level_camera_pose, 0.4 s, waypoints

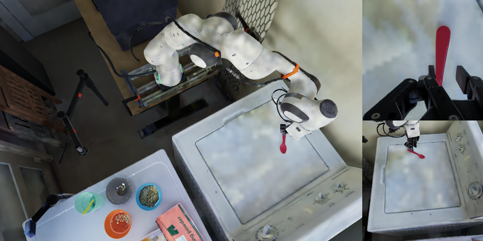R 514 1097 278, 2 100 0, 99 -2 -15, 35. Camera 1158, 0 95 30, 100 0 0
R628774320502600500599498485035

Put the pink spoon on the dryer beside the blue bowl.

R629783320500600501598500481034
